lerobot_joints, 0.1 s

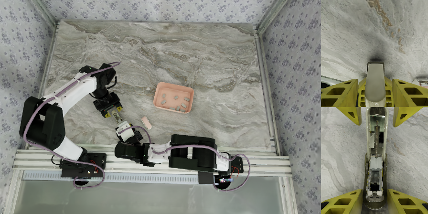R joints 85 118 53 23 41 31, 148 133 14, 70 50 -51, 58 -81 1, 26. L joints -22 99 64 -68 16 -52, 213 178 60, -29 -19 -94, 56 -83 -1, 36. Camera -31 -37 909, 31 0 -95, 3 -100 0
{"right_j1.pos": 84.8, "right_j2.pos": 118.4, "right_j3.pos": 52.7, "right_j4.pos": 23.1, "right_j5.pos": 41.0, "right_j6.pos": 31.2, "right_grip.pos": 28, "left_j1.pos": -21.6, "left_j2.pos": 98.5, "left_j3.pos": 64.2, "left_j4.pos": -68.2, "left_j5.pos": 16.2, "left_j6.pos": -52.0, "left_grip.pos": 38}

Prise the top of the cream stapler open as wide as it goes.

{"right_j1.pos": 84.8, "right_j2.pos": 118.4, "right_j3.pos": 52.7, "right_j4.pos": 23.1, "right_j5.pos": 41.0, "right_j6.pos": 31.2, "right_grip.pos": 0, "left_j1.pos": -21.7, "left_j2.pos": 98.0, "left_j3.pos": 64.1, "left_j4.pos": -68.5, "left_j5.pos": 16.2, "left_j6.pos": -52.1, "left_grip.pos": 38}
